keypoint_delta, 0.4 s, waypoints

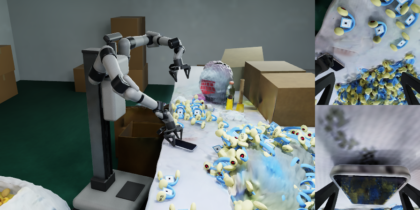R 118 800 1542, 35 91 -21, 53 -1 85, 79. L 164 490 1858, 24 96 -17, 87 -13 47, 89. Camera 820, 0 34 94, 100 0 0

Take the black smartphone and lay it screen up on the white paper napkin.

R499441521523497529480500461 L500500500504500502496501498
